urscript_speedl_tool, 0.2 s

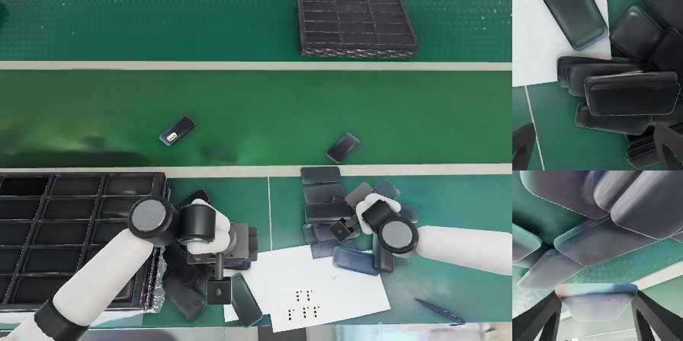R 312 687 244, 39 86 32, -61 -1 79, 53. L -56 615 114, 0 100 -3, -100 0 -2, 90. Camera 754, 2 89 45, 100 -2 0

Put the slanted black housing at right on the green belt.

speedl(in_tool([-0.030, 0.028, 0.020, -0.05, -0.01, -0.08]), a=5) # right
rq_move(137) # right
speedl(in_tool([0.000, 0.000, 0.000, 0.00, 0.00, 0.00]), a=5) # left
rq_move(2) # left
